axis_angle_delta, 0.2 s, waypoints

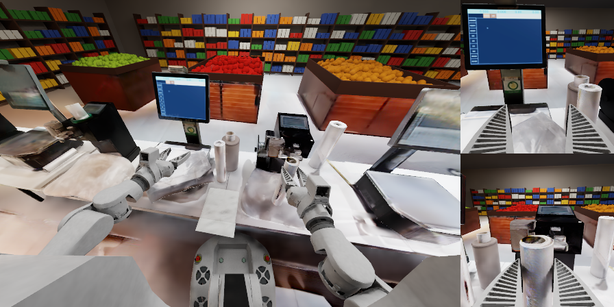R 283 -225 346, 98 -6 -21, -6 -100 0, 51. L 416 270 329, 94 -23 -24, -24 -97 0, 95. Base. Camera -98 26 775, 75 -1 -66, 0 -100 1

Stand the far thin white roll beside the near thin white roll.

right position: 1.1 2.7 0.1; rotation: -0.06 -0.05 1.00 2.8; gripper: 1.1
left position: 0.0 0.0 0.0; rotation: -0.86 0.47 0.19 0.1; gripper: 9.6
base: 0.0 0.0 0.0
